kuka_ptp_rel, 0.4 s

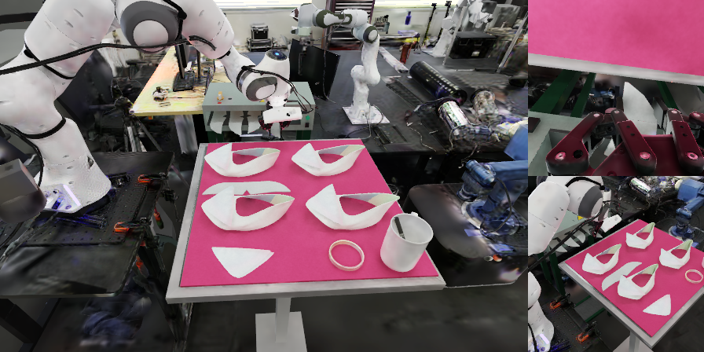R joints 4 51 26 -97 -12 149 -68, 609 356 25, 2 26 -97, -99 -12 -5, 42. Camera 531 -680 632, 2 78 -63, 100 -4 0

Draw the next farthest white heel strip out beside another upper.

PTP_REL {A1 -7.94, A2 -10.66, A3 5.79, A4 -4.94, A5 2.88, A6 -6.61, A7 -2.34}
GRIP(1.9)
